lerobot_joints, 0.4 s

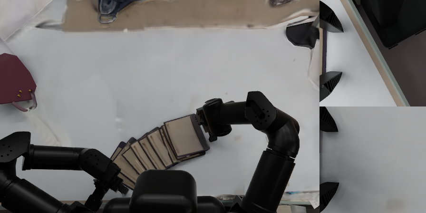R joints 60 -156 -32 -105 132 -28 -34, 442 -209 -9, 2 -8 -100, -94 -34 1, 91. L joints 63 122 36 -142 -42 -30 -54, 192 202 -1, 0 0 -100, 51 86 0, 76. Camera -18 -4 1198, 44 1 -90, -1 -100 -2
{"right_j1.pos": 60.2, "right_j2.pos": -156.0, "right_j3.pos": -31.8, "right_j4.pos": -105.3, "right_j5.pos": 132.1, "right_j6.pos": -27.9, "right_j7.pos": -33.9, "right_grip.pos": 96, "left_j1.pos": 62.6, "left_j2.pos": 122.2, "left_j3.pos": 35.6, "left_j4.pos": -142.4, "left_j5.pos": -42.0, "left_j6.pos": -30.5, "left_j7.pos": -54.2, "left_grip.pos": 81}

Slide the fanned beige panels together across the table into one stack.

{"right_j1.pos": 61.0, "right_j2.pos": -156.9, "right_j3.pos": -32.4, "right_j4.pos": -105.2, "right_j5.pos": 131.7, "right_j6.pos": -28.8, "right_j7.pos": -33.0, "right_grip.pos": 100, "left_j1.pos": 62.6, "left_j2.pos": 122.2, "left_j3.pos": 35.6, "left_j4.pos": -142.4, "left_j5.pos": -42.0, "left_j6.pos": -30.5, "left_j7.pos": -54.2, "left_grip.pos": 80}
